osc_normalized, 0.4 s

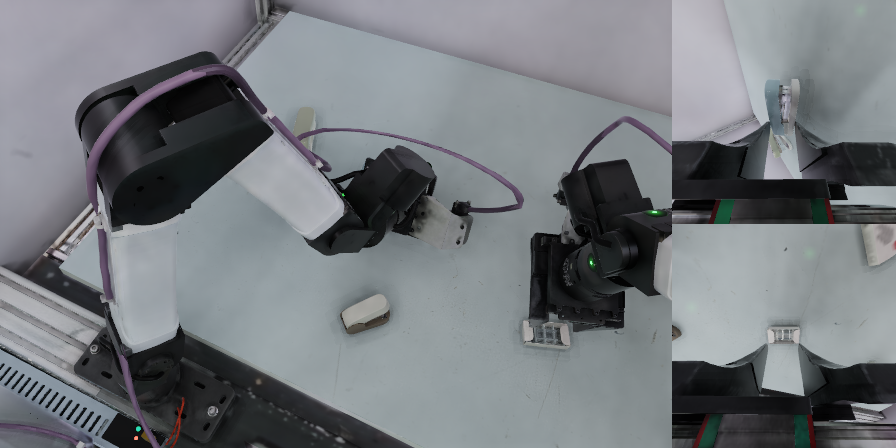R 281 -112 57, 32 11 -94, 33 -94 0, 48. L 394 169 47, 82 -2 -57, -57 -8 -82, 37. Camera -120 -2 704, 52 25 -82, 44 -90 0

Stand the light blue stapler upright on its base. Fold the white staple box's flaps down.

[0.000, 0.000, 0.000, 0.000, 0.000, 0.000, -0.14, 0.070, 0.021, -0.125, 0.078, -0.093, -0.145, 0.37]
